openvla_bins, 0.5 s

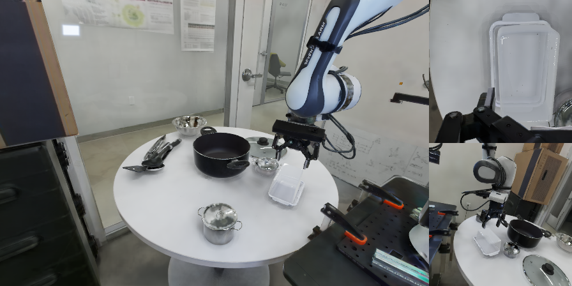R 264 73 722, -3 89 45, -84 -26 47, 81. Camera 509, 2 -89 -45

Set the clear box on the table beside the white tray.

128 135 133 127 126 128 253
